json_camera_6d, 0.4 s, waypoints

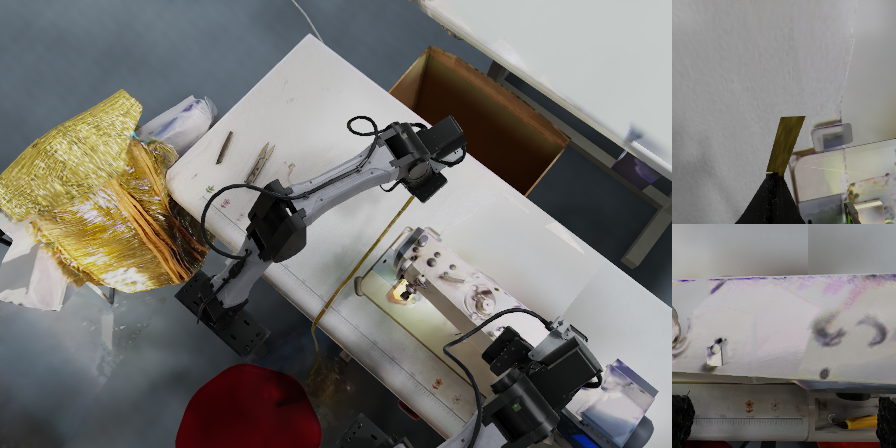R 314 221 1019, 31 -6 95, 75 63 -20, 92. L 176 -79 1278, 25 20 95, 62 72 -31, 1. Camera 1341, 0 -30 -95
{"right": {"position": [0.314, 0.221, 1.019], "rotation": [0.588, -0.771, -0.242, 0.747, 0.633, -0.201], "gripper": 0.092}, "left": {"position": [0.176, -0.079, 1.278], "rotation": [0.742, -0.668, -0.059, 0.622, 0.718, -0.313], "gripper": 0.001}}

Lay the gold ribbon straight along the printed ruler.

{"right": {"position": [0.250, 0.225, 1.047], "rotation": [0.548, -0.787, -0.282, 0.773, 0.606, -0.188], "gripper": 0.083}, "left": {"position": [0.182, -0.118, 1.228], "rotation": [0.744, -0.575, -0.339, 0.537, 0.818, -0.208], "gripper": 0.000}}
